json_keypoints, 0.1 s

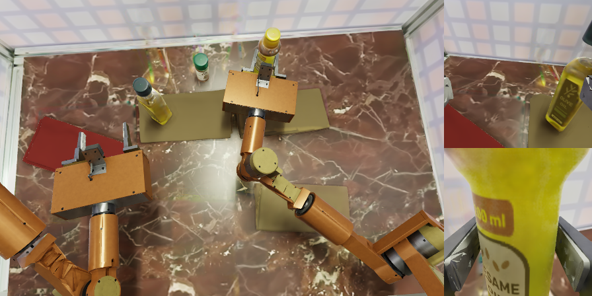R 648 -203 121, 97 -18 -15, -18 -98 -1, 41. L 440 132 195, 92 21 -33, 23 -97 0, 78. Camera 317 -99 717, 18 0 -98, 0 -100 0
{"right": {"points": [531.5, -182.2, 139.5, 653.7, -173.6, 121.5, 642.7, -233.4, 121.1]}, "left": {"points": [329.7, 106.6, 234.6, 451.1, 84.7, 194.9, 428.8, 180.0, 194.8]}}

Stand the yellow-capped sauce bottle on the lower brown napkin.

{"right": {"points": [502.1, -203.7, 139.3, 620.7, -215.9, 122.3, 617.0, -235.6, 122.1]}, "left": {"points": [329.8, 106.4, 234.6, 451.1, 84.9, 195.1, 429.0, 179.4, 194.8]}}
